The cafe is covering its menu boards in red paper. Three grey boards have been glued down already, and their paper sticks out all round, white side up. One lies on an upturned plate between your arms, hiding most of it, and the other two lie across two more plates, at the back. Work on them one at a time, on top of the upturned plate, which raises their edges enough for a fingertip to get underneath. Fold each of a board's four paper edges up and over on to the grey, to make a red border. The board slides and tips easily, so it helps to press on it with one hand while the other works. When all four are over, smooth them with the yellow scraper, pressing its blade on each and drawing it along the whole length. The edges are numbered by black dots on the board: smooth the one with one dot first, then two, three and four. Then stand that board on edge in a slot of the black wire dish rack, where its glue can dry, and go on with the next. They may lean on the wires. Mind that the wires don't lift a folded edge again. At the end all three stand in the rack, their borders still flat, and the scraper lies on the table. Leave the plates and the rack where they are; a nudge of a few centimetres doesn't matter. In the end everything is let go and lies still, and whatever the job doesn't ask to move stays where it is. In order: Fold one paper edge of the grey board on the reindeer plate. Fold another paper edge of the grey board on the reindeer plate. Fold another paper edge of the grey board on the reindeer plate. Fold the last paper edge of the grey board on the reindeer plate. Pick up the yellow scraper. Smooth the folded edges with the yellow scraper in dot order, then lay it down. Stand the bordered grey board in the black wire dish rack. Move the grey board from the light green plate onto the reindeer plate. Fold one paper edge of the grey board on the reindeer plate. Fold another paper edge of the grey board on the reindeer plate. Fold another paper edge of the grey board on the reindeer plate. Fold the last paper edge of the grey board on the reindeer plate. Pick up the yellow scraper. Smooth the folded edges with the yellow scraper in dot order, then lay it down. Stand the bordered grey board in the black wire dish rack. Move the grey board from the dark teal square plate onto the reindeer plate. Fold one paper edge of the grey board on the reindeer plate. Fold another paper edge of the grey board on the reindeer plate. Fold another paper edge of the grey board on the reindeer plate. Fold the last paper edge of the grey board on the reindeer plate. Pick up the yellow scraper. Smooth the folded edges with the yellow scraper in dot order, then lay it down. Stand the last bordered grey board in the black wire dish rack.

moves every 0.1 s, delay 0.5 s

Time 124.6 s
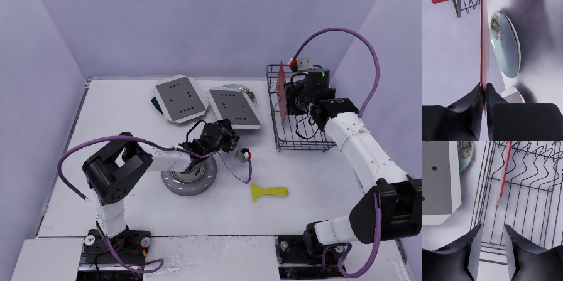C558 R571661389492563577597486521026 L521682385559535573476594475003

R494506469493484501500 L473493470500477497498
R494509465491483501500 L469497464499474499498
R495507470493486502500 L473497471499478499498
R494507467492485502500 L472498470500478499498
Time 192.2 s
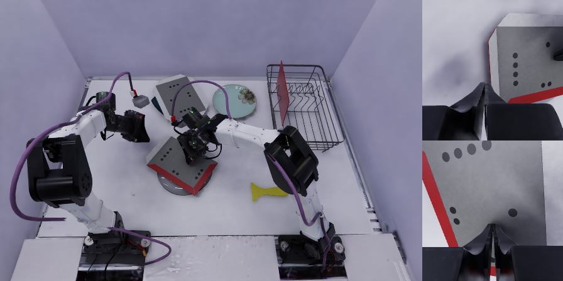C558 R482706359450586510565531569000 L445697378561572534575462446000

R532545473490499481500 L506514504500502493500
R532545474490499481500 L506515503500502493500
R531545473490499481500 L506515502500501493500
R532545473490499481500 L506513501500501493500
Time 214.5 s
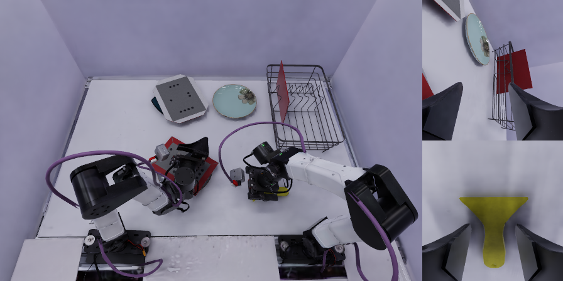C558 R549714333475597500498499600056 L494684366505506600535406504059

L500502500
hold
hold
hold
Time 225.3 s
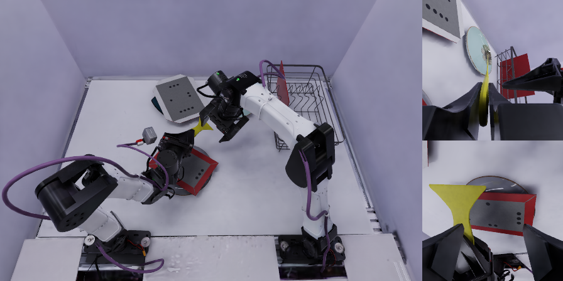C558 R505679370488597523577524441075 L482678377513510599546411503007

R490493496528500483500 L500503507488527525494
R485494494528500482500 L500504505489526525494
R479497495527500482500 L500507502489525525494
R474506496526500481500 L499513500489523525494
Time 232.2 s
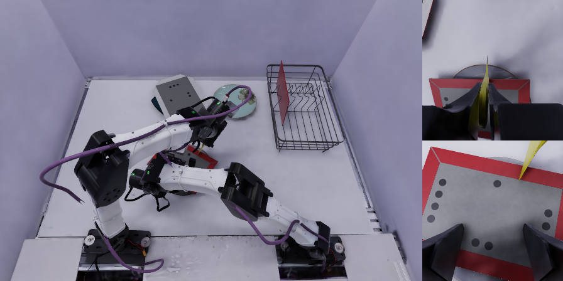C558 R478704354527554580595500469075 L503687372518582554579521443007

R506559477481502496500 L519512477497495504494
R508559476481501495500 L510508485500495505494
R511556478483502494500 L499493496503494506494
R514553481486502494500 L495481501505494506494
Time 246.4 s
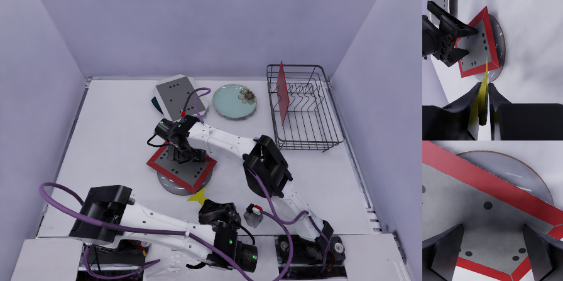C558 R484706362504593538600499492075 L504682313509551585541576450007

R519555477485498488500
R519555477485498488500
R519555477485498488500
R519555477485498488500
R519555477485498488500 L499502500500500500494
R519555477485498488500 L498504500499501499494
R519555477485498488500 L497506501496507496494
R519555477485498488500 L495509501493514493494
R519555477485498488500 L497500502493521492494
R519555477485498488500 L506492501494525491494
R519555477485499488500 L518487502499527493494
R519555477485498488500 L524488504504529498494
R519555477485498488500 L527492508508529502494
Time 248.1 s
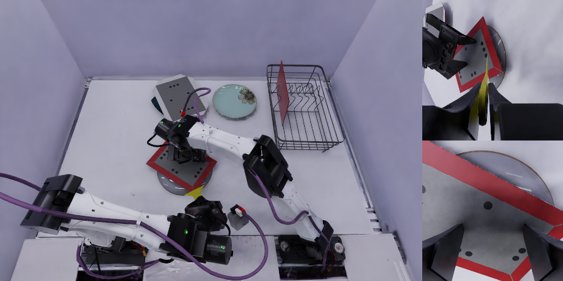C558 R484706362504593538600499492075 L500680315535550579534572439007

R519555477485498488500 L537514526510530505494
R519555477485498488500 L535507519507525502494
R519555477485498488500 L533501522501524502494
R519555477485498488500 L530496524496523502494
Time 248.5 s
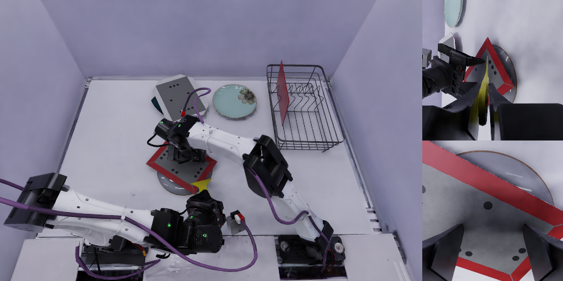C558 R484706362504593538600499492075 L503681321548545575515580442007

R519555477485498488500 L525495526493521502494
R519555477485498488500 L523493525491518501494
R519555476485499488500 L525492516492518500494
R520555473484499488500 L523490515494515498494
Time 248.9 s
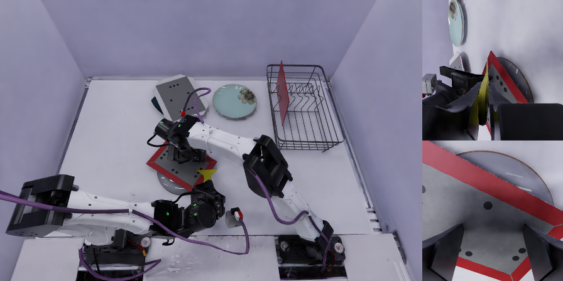C558 R484706362504593538600499492075 L507686330556545569498584446007

R520555473483499488500 L520497507497512498494
R520555473483499488500 L518507497497512498494
R520555473483499488500 L517509494498510498494
R520555473483499488500 L516508496499509497494
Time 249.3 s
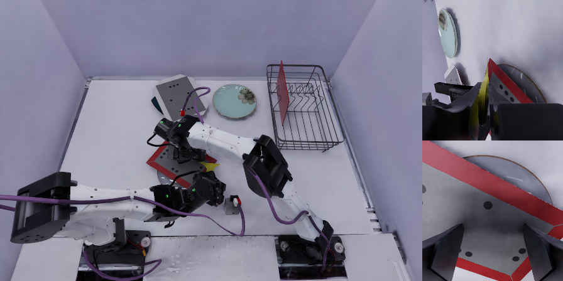C558 R484706363504592539600499492075 L507688339559554560490579439007

R520555473483499488500 L515507497500508496494
R520555473483499488500 L514508498500507496494
R520555473483499488500 L512509498500507496494
R520555473483499489500 L512507498500506496494
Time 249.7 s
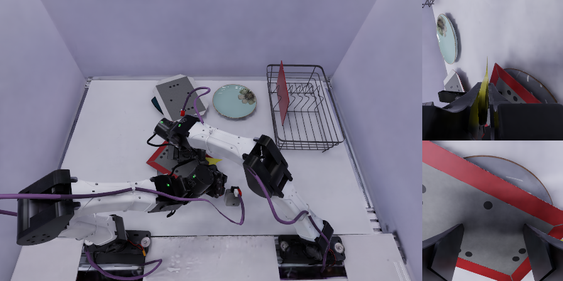C558 R484706363504592539600499492075 L509689343561557555486576437007

R520555473483499488500 L512503498501506495494
R520555473483499488500 L512500499501506495494
R519554473484499489500 L512499499501506495494
R520555473483499488500 L511499498500506496494
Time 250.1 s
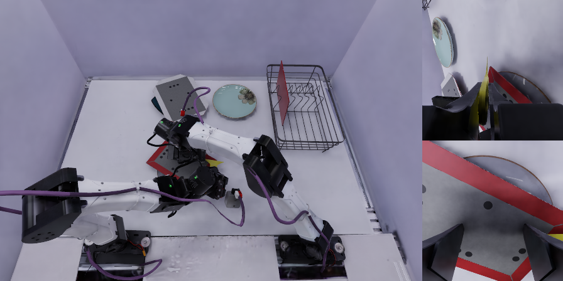C558 R484706363504592539600499492075 L509691342561558554485576436007

R520555473483499488500 L511500498500506496494
R519554473484499489500 L509500498500506497494
R520555473483499488500 L507499499500504497494
R520555473483499489500 L506497500501503497494
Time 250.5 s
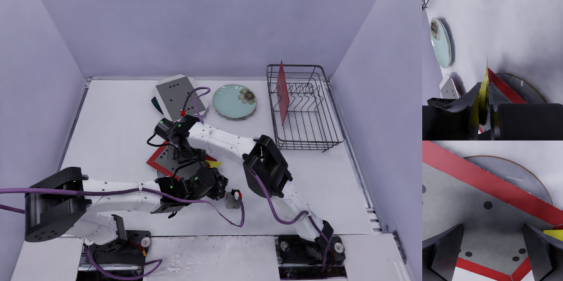C558 R484706363504592539600499492075 L510692342561557554485576437007

R519554474484499489500 L504497500
R520555473483499488500
R519553473484499489500
R519554473484499489500
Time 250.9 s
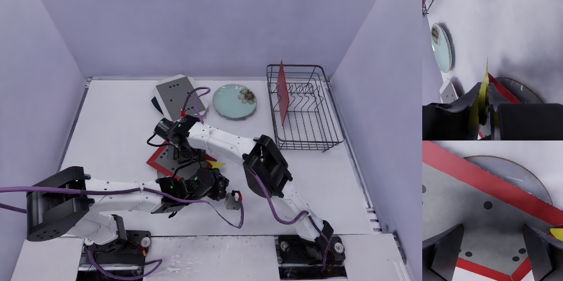C558 R484706363504592539600499492075 L511693342565556552484576437007

R520555473483499488500 L498501500
R519553474484499489500 L498501500
R519553474484499489500 L498501500
R520555473483499488500
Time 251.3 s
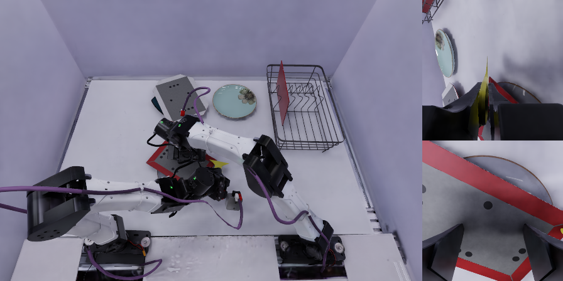C558 R484706363504592539600499492075 L513692342567554551485577438007

R519553473484499489500
R519554473484499489500
R520555473483499488500
R519554474484499489500
R521553475485499488500 L497506501499500501494
R524555475485499487500 L496512503499501502494
R523553476486499488500 L493517500497501504494
R523553475486499488500 L493519497496501505494
R526554478486500487500 L491522491494502506494
R528554481486500486500 L488528487492502509494
R528554481486500486500 L482527479492502509494
R528554480486500486500 L477527471492502509494
R528554480486500486500 L470526462492502509494
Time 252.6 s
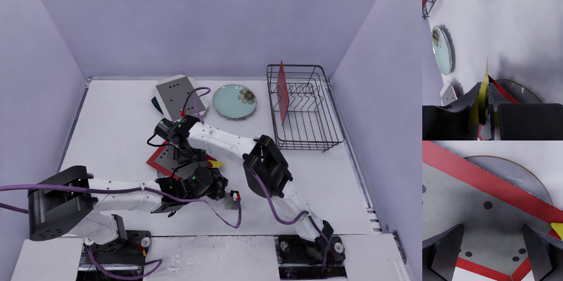C558 R484706363503591540600500492075 L511694343566555551484577438007

R528554481486500486500 L465526457492501510494
R528554481486500486500 L464525457492500510494
R528554481486500486500 L463524459492499510494
R528554481486500486500 L463523461493498509494
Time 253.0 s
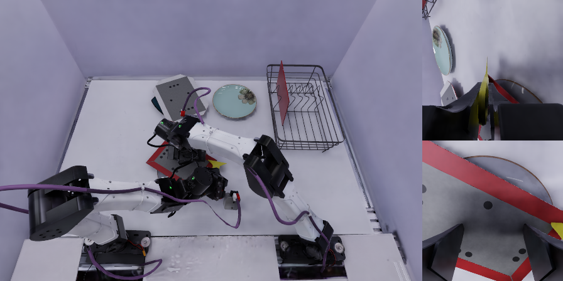C558 R484706363503591540600500492075 L510694342566555551484577438007

R528554481486500485500 L462523463493497509494
R528554481486501486500 L462522464494496509494
R529554481486501485500 L462521466494496509494
R530555481486500485500 L462520466494496508494
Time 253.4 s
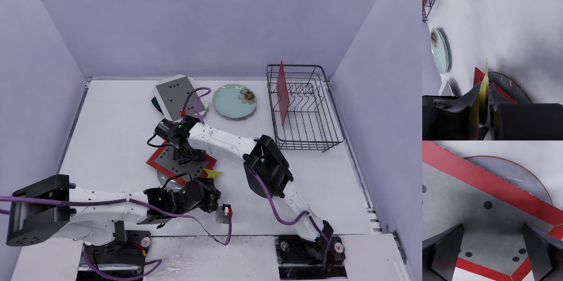C558 R484706363503591541600500492075 L506695332568555549482577439007

R529554481486501485500 L462520468495495508494
R527554480486500486500 L467515475496494506494
R525553479485500487500 L472509482498493504494
R526554478485500486500 L477497491500492502494
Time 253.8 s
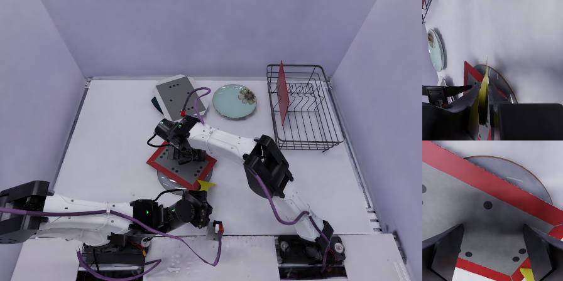C558 R484706363503591541600500492075 L500695320569555547480577439007

R525553479485500487500 L483480497503491499494
R526554478485500486500 L489464502502492497494
R527555478485500486500 L494454505501492497494
R527555478485500486500 L496454506500493497494
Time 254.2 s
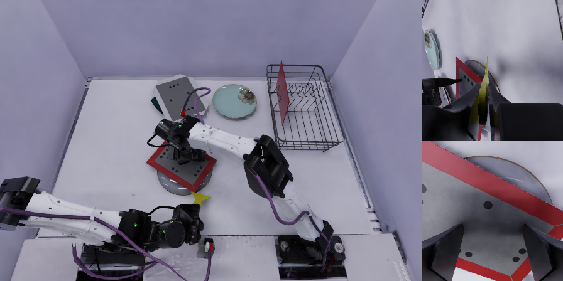C558 R484706363503591541600500492075 L494696309569557544478575437007

R526555478485500486500 L492464508498490497494
R526553479485500487500 L489474509495488498494
R526553479485500487500 L488478510494486498494
R526554478485500486500 L490481509494487497494
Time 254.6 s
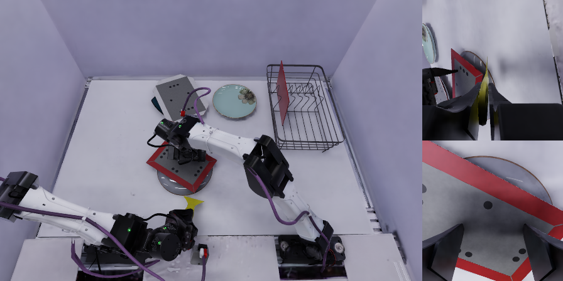C558 R484706363503591541600500492075 L491690307568556547481575437007

R525553479485500487500 L492483508495488496494
R526553479485500487500 L492486508495489496494
R527555478485500486500 L492485508495489496494
R526554478485500486500 L493482508495489495494
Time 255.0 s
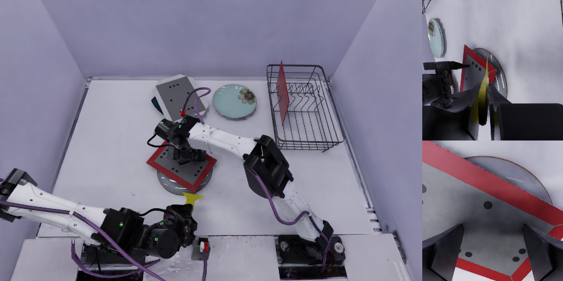C558 R484706363503591541600500492075 L490682309566557550487573433007

R525553479485500487500 L494481507495489495494
R526553479485500487500 L494483506495490495494
R527555478485500486500 L496486504497492496494
R526554478485500486500 L497489503498494497494
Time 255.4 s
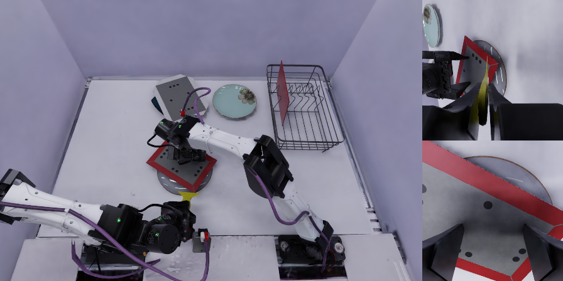C558 R484706363503591541600500492075 L488680310563558552494570429007

R525553479485500487500 L497491503499496498494
R526554479485500486500 L498490503500496498494
R527555478485500486500 L499490503500497498494
R527555478485500486500 L499490502500497498494
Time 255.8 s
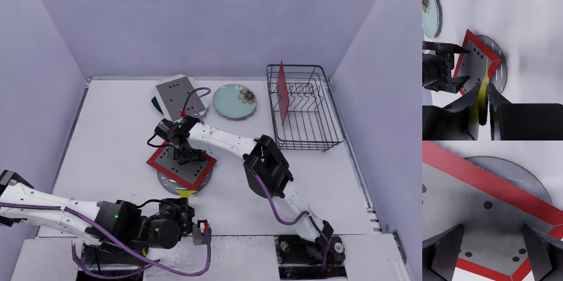C558 R484706363503591541600500492075 L487677311561558554502567426007

R527555478485500486500 L499494502
R526553479485500487500 L498498502
R525553479485500487500
R525553479485500487500
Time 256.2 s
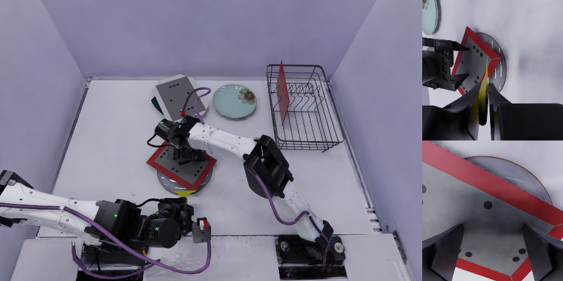C558 R484706363503591541600500492075 L487676312560559555504566425007

R525553479485500487500
R526554478485500486500
R526554478485500486500 L497494504496494498494
R526554478485500486500 L494488509492487495494
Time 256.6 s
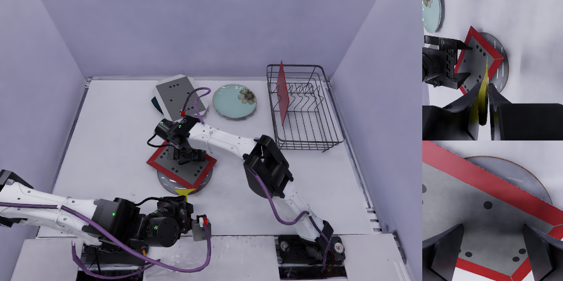C558 R484706363503591541600500492075 L486674312559558556506566425007

R527555478485500486500 L491482513489482493494
R527555478485500486500 L489482513487480492494
R526554478485500486500 L487486513486480493494
R526553479485500487500 L486490512484480493494
R526553478485500487500 L485492512484481493494
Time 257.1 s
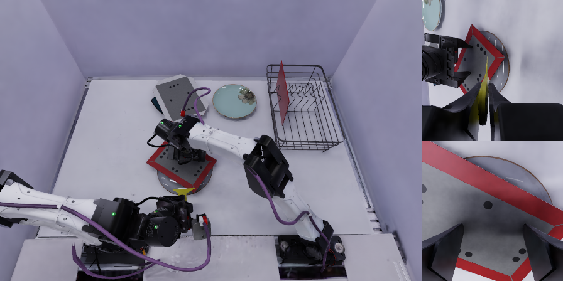C558 R484706363503591541600500492075 L486674313558558557509565425007

R526554478485500486500 L485493511483481492494
R525553479485500487500 L485494510484482492494
R525553479485500487500 L485495510483482492494
R527555478485500486500 L485496511484483492494
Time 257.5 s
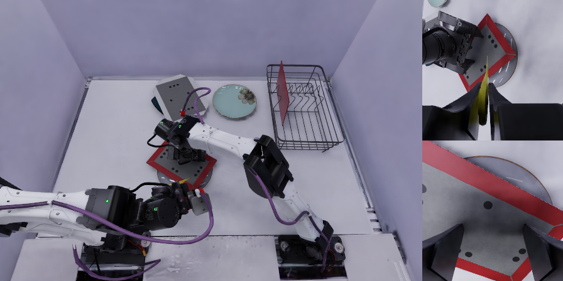C558 R484706363503591541600500492075 L483666319550558564533556424007

R526554478485500486500 L485497511484483491494
R526554478485500486500 L484498511484483490494
R526554478485500486500 L485499511485483489494
R527555478485500486500 L484499512486484488494
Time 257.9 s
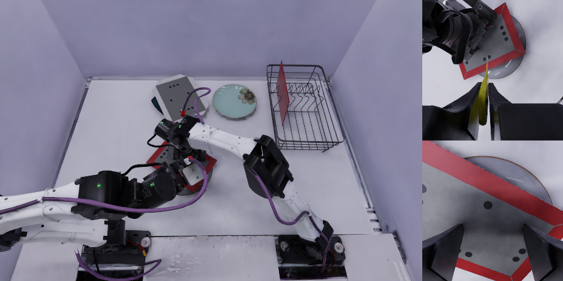C558 R484706363503591541600500492075 L476661326538563568558540430007

R527555478485500486500 L485500512486484488494
R526554478485500486500 L486501513487484487494
R525553479485500487500 L487501514488485486494
R526553478485500487500 L488503515490485484494
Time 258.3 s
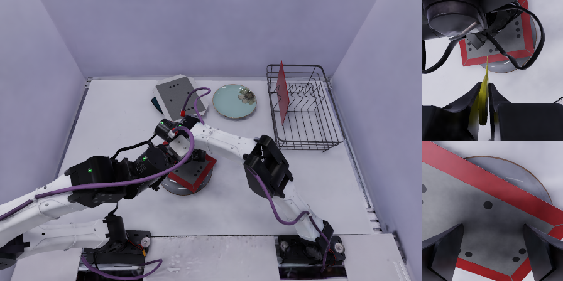C558 R484706363503591541600500492075 L470659332529567568575528441007

R527555478485500486500 L489504516491485483494
R526554478485500486500 L493504518494486482494
R525553479485500487500 L496504521496486481494
R526553479485500487500 L499506525498486479494
